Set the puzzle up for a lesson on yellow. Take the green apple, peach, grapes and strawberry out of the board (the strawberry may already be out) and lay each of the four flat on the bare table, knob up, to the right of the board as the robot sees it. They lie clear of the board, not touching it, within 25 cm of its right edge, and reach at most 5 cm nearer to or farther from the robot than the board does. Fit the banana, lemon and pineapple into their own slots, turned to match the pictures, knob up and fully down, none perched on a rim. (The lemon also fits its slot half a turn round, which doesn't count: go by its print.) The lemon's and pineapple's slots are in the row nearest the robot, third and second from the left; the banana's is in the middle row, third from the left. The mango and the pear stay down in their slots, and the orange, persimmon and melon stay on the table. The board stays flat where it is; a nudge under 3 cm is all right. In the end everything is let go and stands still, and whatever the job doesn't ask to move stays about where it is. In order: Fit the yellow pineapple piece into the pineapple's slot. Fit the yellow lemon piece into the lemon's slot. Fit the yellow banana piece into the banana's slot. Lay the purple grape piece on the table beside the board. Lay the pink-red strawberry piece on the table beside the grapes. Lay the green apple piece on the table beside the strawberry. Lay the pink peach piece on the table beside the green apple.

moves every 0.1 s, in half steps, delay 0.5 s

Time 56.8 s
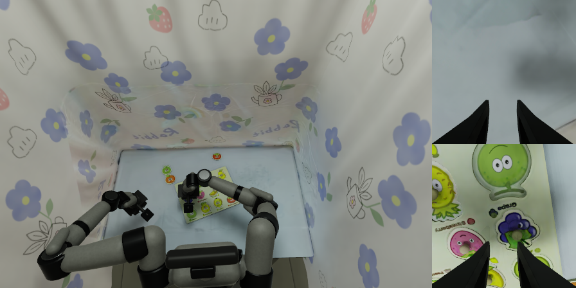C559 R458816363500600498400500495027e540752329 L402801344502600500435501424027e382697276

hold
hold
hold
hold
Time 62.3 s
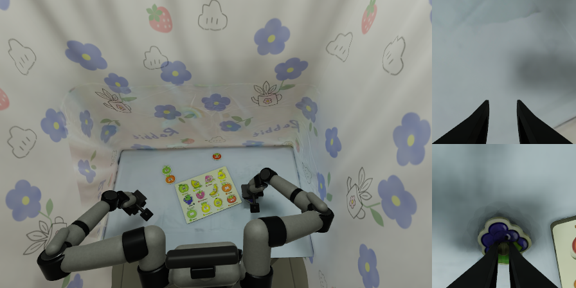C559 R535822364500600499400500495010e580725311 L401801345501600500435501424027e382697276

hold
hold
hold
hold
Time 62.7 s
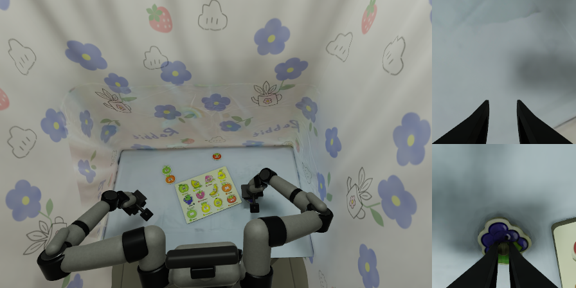C559 R535823364499600499400499495010e580726312 L401801345501600500435501424027e382697276

hold
R502502500500500500518
R502500500502500500518
R500500500500500500515
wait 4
R500488500
R500476498
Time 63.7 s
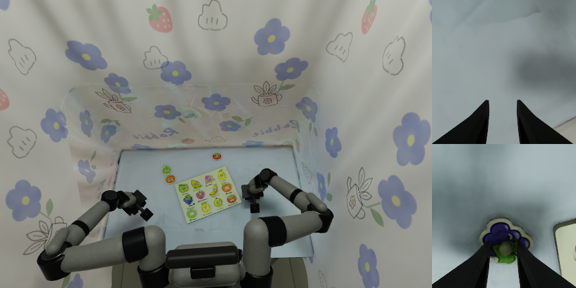C559 R535823364499600499400499495026e580726311 L401801345501600500435501424027e382697276

R488454499
R480438503
R436446500
R402460499
R366480493
R352486494
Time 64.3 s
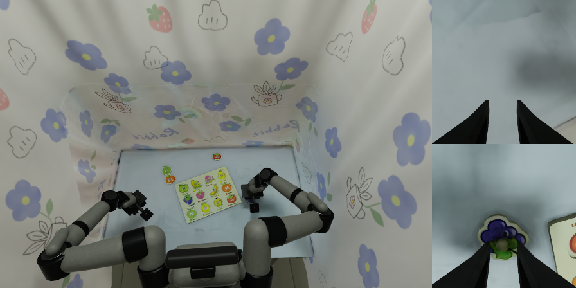C559 R534821364498600499400498496026e580725312 L401801345501600500435501424027e382697276

R354492492
R356492490e437564545
R366494491e434562540
R372500489
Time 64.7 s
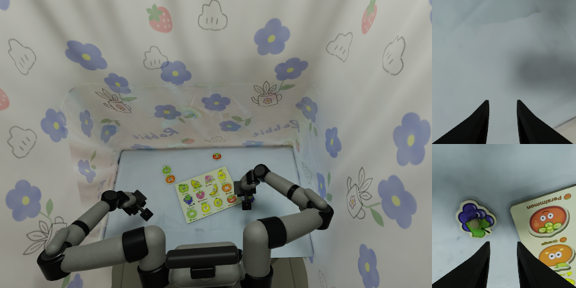C559 R518812364500600499400500497026e577723315 L401801345501600500435501424027e382697276

R392506496498498500500
R408510497
R438520505
R457528512
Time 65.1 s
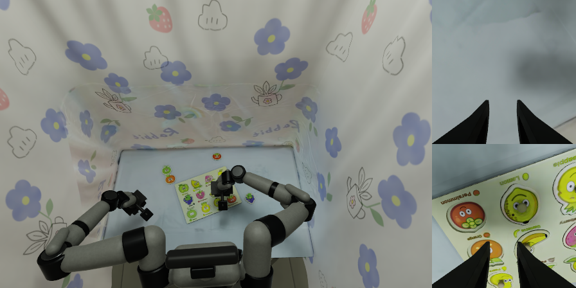C559 R492810364500600500400500496026e566732324 L401801345501600500435501424027e382697276

R481528511e471500512
R492522506e483492509
R494506506
R494498506
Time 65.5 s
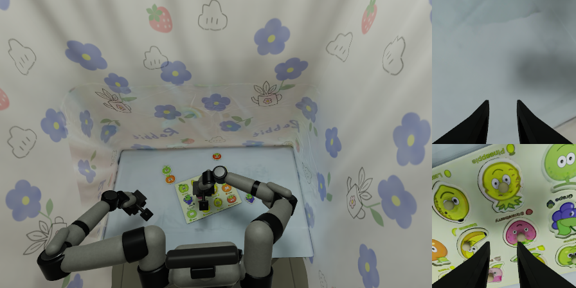C559 R475811364499600499400499496026e555739329 L401801345501600500435501424027e382697276

R496496502
R496498502
R496498502
hold
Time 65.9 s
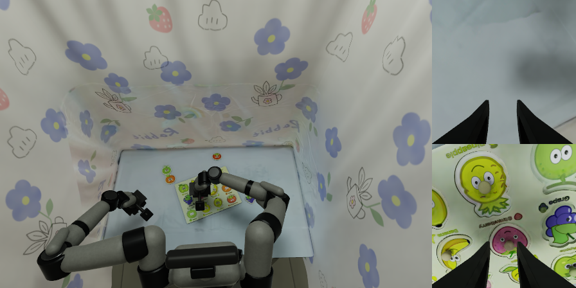C559 R472817366501600498400500496026e550741331 L401801345501600500435501424027e382697276

hold
hold
hold
R498508504
R497518510
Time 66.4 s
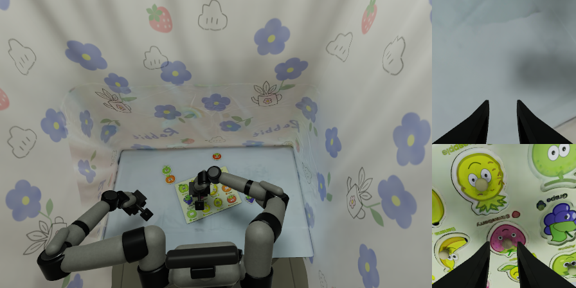C559 R472817366500600498400500496026e549741331 L401801345501600500435501424027e382697276

R497528510
R495530510
R494522504
R494514502
R496506500
R498504498
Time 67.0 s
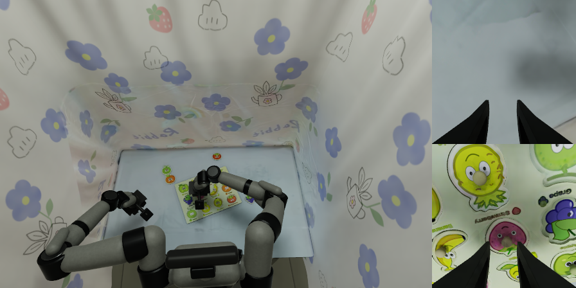C559 R471819369501600500400501495026e547741332 L401801345501600500435501424027e382697276

R500504496500500500474
R500504496500500500474
R500504496500500502487
R500504496498502502491
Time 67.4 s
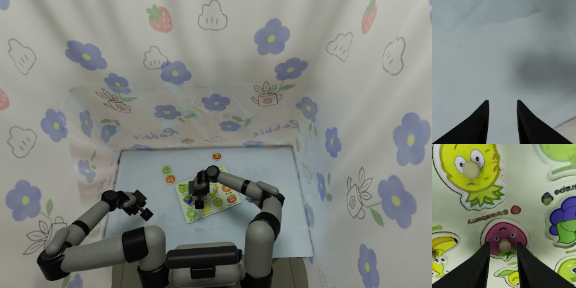C559 R471822370500600499400500495026e546743332 L401801345501600500435501424027e382697276

R500504496498502500491
R502504496498500500491
R502502496
R502502496
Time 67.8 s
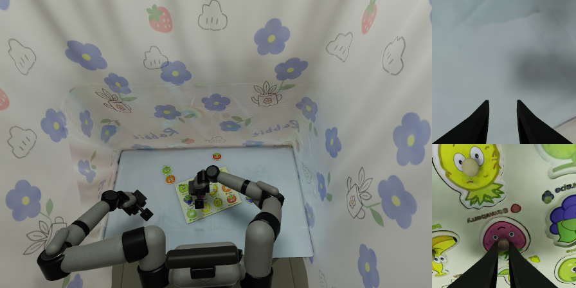C559 R470822370500600500400500495010e545743332 L401801345501600500435501424027e382697276

R504502498
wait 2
R504498500
R504496502
R504492502
R502490502
R500476504
R500466504
R517456511
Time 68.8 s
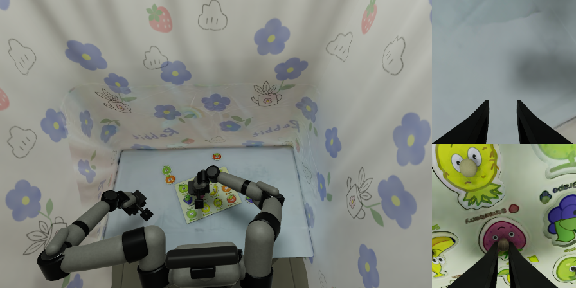C559 R470822370499600499400499495010e546743332 L401801345501600500435501424027e382697276

R539452516
R575462526
R594470531
R614484534
